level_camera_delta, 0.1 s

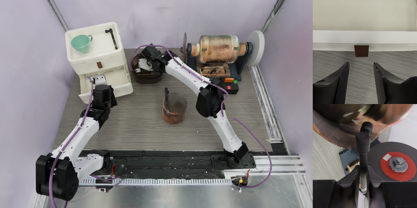R 31 756 659, 5 76 65, 3 -65 76, 11. L -275 777 474, -22 54 81, 96 -1 27, 37. Camera 909, -3 87 49, 100 4 0

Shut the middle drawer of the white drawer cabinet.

R505489513501500501489 L494500529506501503501
